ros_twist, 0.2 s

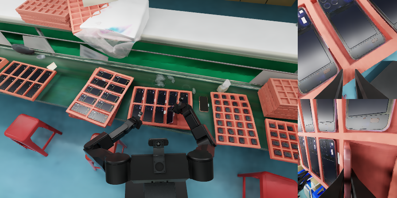R 534 -162 61, 28 57 -77, -13 -78 -62, 8. L 446 120 41, 46 -37 -81, -64 -77 -1, 19. Camera -149 40 1312, 54 0 -84, -3 -100 -2

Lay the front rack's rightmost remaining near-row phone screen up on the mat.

right_twist: {linear: {x: 0.006, y: 0.000, z: 0.011}, angular: {x: 0.00, y: -0.04, z: 0.00}}
right_gripper: {position: 0.000}
left_twist: {linear: {x: 0.000, y: 0.000, z: 0.000}, angular: {x: 0.00, y: 0.00, z: 0.00}}
left_gripper: {position: 0.020}
